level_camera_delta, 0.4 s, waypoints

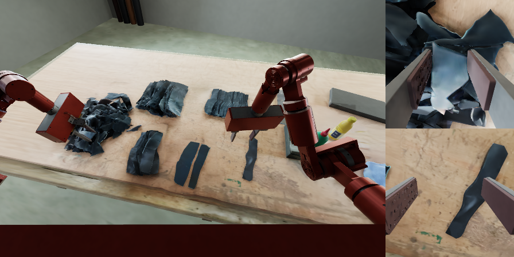R 190 520 375, 0 99 15, 100 -1 7, 68. L -428 559 415, 19 97 13, -8 15 -99, 35. Base. Head 0 52. Camera 616, 0 78 63, 100 0 0

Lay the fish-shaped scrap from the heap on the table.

R500500500500500500501 L503496493499499500490 B500500500 E500499
